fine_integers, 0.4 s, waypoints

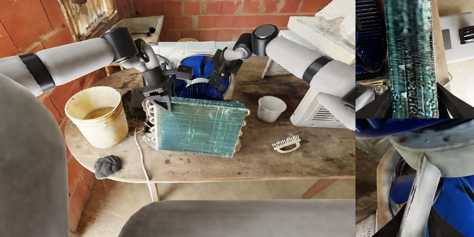R 688 -104 230, 48 4 -88, 43 86 28, 23. L 486 94 244, -13 -37 -92, -98 18 7, 44. Base. Camera 60 59 612, 70 2 -71, 0 -100 -2
68804,-10364,22979,6896,25728,2343,2256,48600,9386,24408,17964,-21209,2786,4376,0,0,0

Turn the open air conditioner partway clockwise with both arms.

68245,-12909,22651,7114,25750,1822,0,50816,11099,26550,18701,-21441,3395,0,-133,1585,-279
